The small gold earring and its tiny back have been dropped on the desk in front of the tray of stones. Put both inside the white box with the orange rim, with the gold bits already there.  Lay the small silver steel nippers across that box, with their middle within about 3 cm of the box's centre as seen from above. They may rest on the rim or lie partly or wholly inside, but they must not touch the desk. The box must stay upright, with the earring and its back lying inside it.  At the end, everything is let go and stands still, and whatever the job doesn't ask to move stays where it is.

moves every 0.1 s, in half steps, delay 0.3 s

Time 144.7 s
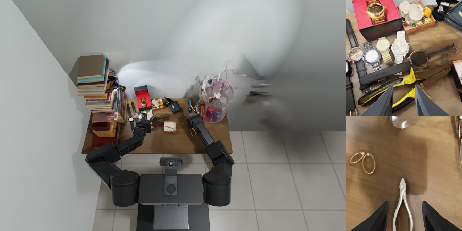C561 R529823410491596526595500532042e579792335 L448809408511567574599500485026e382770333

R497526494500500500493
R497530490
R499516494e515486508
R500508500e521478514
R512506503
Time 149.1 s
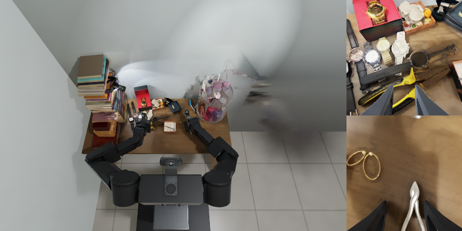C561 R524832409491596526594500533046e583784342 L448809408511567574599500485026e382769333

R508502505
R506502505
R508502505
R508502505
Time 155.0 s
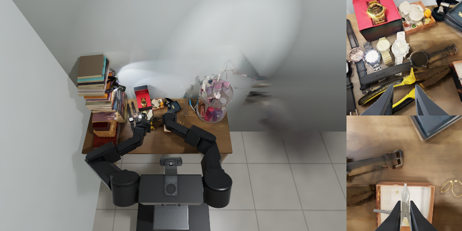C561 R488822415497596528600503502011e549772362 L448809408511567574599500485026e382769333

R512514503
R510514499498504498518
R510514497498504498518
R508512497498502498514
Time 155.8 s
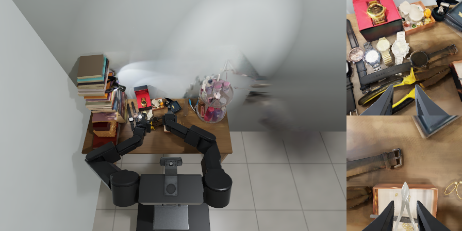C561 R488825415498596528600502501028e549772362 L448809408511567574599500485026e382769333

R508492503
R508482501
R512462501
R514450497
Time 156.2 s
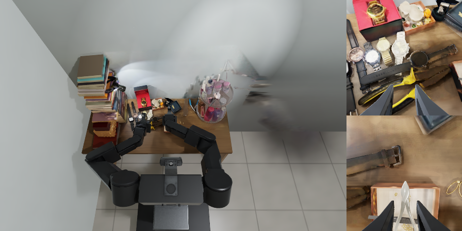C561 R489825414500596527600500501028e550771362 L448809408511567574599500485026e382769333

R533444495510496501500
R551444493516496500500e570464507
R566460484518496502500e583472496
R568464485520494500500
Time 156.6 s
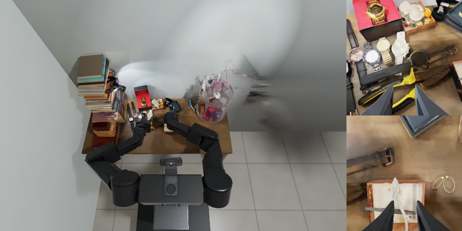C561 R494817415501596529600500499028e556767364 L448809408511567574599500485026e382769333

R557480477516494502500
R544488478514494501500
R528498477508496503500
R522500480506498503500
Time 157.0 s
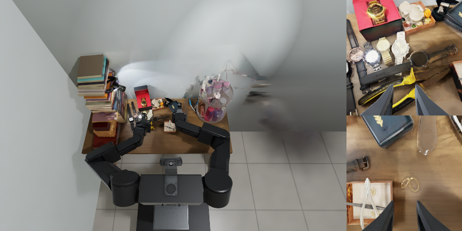C561 R509809415502590543600499499028e570763362 L448809408511567574599500485026e382769333

R507498489
R497500490
R493504491
R493504491
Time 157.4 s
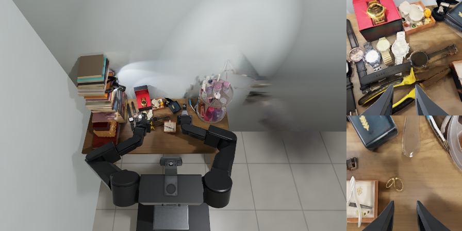C561 R515809413501588547600499500028e577763359 L448809408511567574599500485026e382769333

R493504491
R493504491
R495504493
R496502496
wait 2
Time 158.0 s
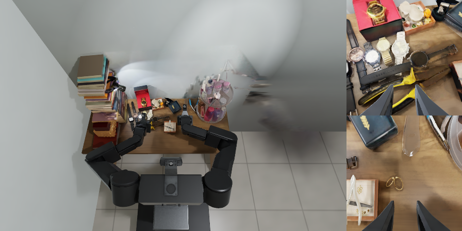C561 R515809412500588547600499500028e578764359 L448809408511567574599500485026e382769333

hold
hold
hold
hold
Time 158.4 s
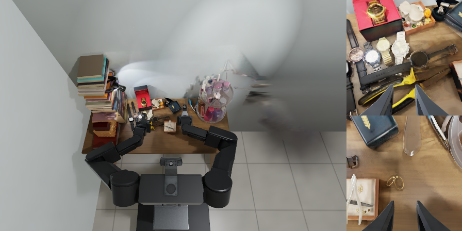C561 R515809412500588547600500501028e578764359 L448809408511567574599500485026e382769333

hold
hold
hold
hold
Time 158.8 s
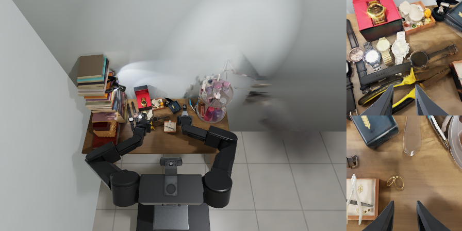C561 R515809412500588547600500501028e578764359 L448809408511567574599500485026e382769333

hold
hold
hold
hold
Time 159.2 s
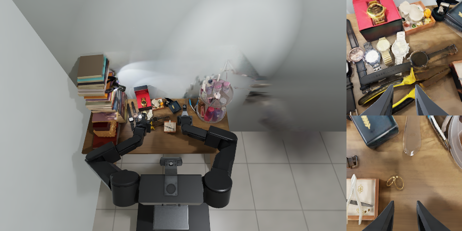C561 R515809412500588547600500501028e578764359 L448809408511567574599500485026e382769333

done
